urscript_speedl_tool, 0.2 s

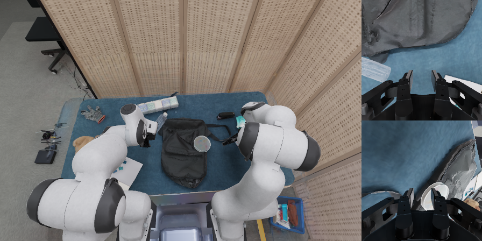R 276 1057 470, -66 74 -11, -58 -59 -56, 32. L -182 991 446, 13 99 -2, -15 0 -99, 34. Camera 1160, 0 86 51, 100 0 0

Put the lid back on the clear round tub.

speedl(in_tool([0.001, 0.018, 0.008, -0.13, -0.19, 0.33]), a=5) # right
rq_move(158) # right
speedl(in_tool([0.115, -0.047, -0.006, -0.01, 0.11, 0.14]), a=5) # left
rq_move(155) # left
